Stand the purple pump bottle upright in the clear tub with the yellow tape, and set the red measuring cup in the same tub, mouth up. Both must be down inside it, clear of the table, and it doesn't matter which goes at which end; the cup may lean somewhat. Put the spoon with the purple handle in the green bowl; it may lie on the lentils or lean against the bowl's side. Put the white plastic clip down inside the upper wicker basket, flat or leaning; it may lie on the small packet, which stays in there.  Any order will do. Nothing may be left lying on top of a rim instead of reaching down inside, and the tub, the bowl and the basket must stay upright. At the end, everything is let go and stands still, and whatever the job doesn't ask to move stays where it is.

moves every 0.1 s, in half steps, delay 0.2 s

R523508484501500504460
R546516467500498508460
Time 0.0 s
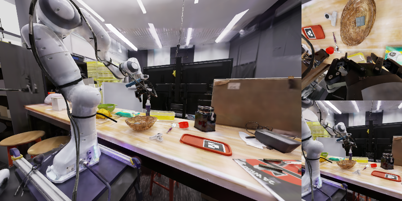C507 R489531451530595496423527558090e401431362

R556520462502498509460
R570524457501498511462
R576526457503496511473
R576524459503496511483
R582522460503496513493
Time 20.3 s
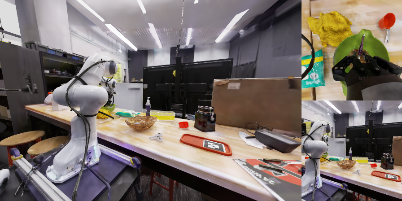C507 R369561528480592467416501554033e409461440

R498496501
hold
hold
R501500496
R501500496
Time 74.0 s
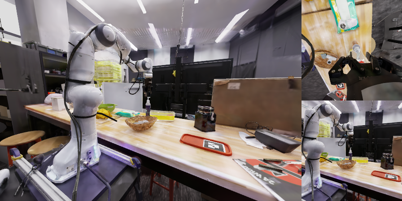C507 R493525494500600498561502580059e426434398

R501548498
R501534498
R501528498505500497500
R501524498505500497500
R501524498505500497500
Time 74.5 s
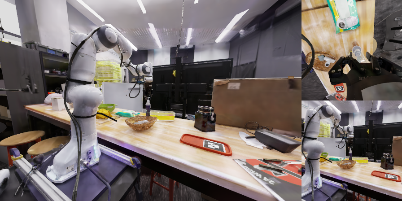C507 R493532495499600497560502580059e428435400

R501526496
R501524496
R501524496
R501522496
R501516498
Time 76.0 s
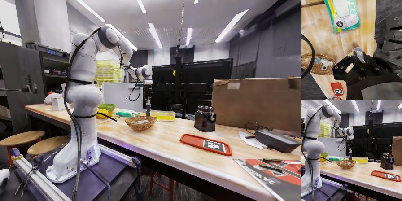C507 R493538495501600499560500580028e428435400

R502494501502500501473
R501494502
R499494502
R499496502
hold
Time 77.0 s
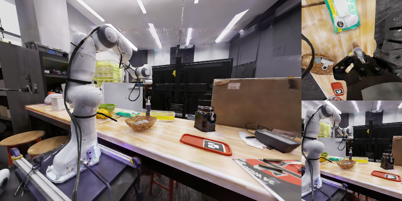C507 R493537494501600500561499579028e427435399

hold
R498476506
R497452512
R495408519
R492372523
R493350519
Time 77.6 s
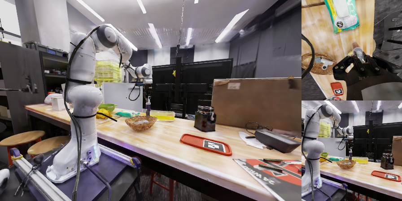C507 R494533495501600501560498580028e427434398

R498344514
R513380489
R529420469
R545472450493500502490
R552506440493500502490
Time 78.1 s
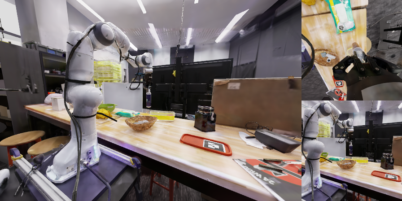C507 R494510496502600503560497580028e425433395

R540516453493500502490
R531522457495500503490
R525520463
R522520467
R521516470
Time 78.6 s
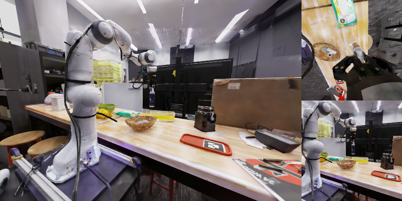C507 R503509487501600501560499580028e426433393

R519514478
R515512483
R514510487
R511510489
R511510489
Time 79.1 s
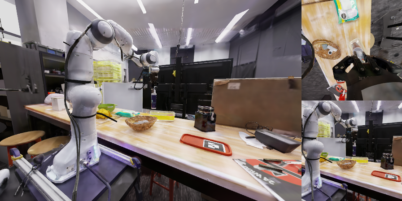C507 R507512482500600500560500580028e427433393

R511510489
R511508491
R506504493
R503502497
hold
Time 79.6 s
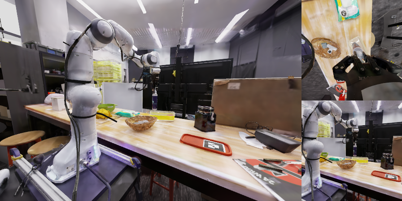C507 R509514480500600500560500580028e427433392

hold
hold
R496522505
R493544509
R493558509
R492562508
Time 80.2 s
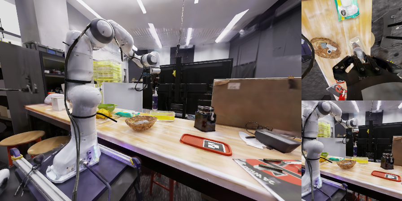C507 R509515480501600500560499580028e427433392

R495562509
R497560512
R499558512
R499552512
R499546512
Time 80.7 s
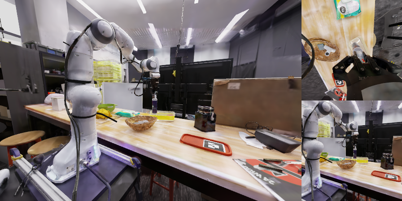C507 R508525479501600501560499580028e427433393

R499530512
R499524512
R499522512
R501522513
R501526513
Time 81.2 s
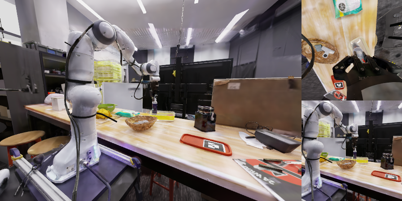C507 R508531479501600501560499580028e428434394

R501524513
R501522513
R501520513
R501516513
R499512512
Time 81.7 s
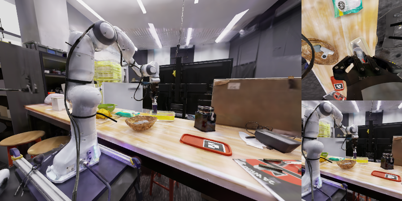C507 R508534479501600501560499580028e429434395

R499510512
R499508512
R499506512498500499531
R499506512498500499531
R501506511498500499531
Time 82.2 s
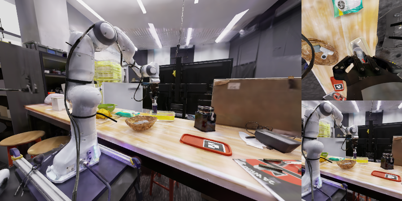C507 R508535479501600501560499580028e429434395

R502506509498502501522
R505506505498502501512
R505506505
R503504503
hold
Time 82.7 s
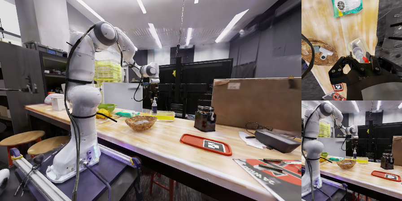C507 R508536481501600501559499580059e429434396

hold
R497496497
R495496495
R495496495
R495498495
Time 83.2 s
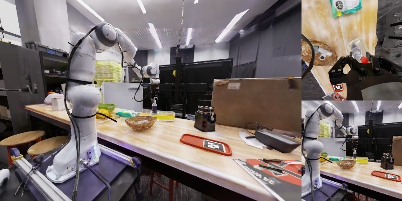C507 R509536481501600500560499580059e430435397

R495498495
R497498495
R499498496
R499498498
R499498498
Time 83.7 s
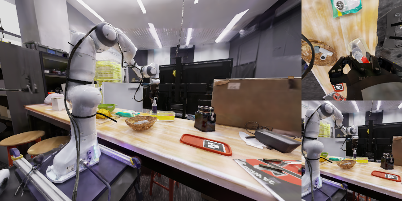C507 R508536481500600500560500580059e430435397

R499498498
R499498498
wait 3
R499474498
R499450498
R501410498
R502380501
R502384501
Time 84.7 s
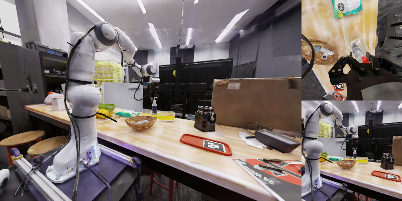C507 R508533481500600500560500580059e429434395

R504400501
R505442504
R507478504
R507500506
R507508506
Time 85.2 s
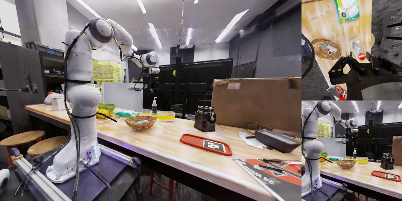C507 R507513480500600501560499580059e426433391

R509508507
R509508507
R509508505
R509506505
R509502505
R507500504
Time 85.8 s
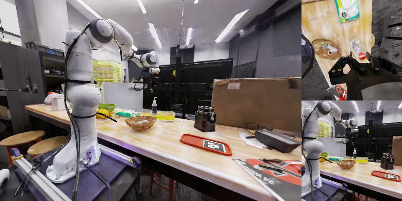C507 R507514480500600500560500580059e426433392

R504498501
hold
hold
hold
hold
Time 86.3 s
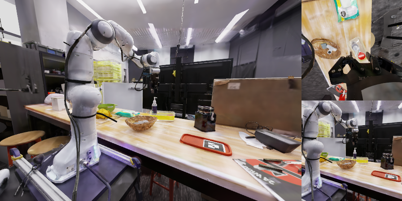C507 R508514481500600500560500580059e427433393

hold
hold
hold
hold
hold
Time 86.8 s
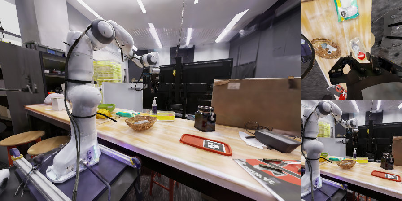C507 R508514481500600500560500580059e427433393

hold
hold
hold
hold
hold
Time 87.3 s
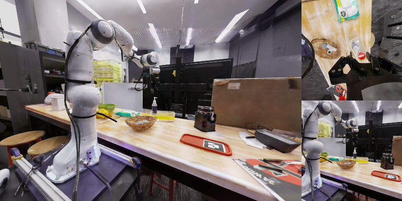C507 R508514481500600500560500580059e427433393

done
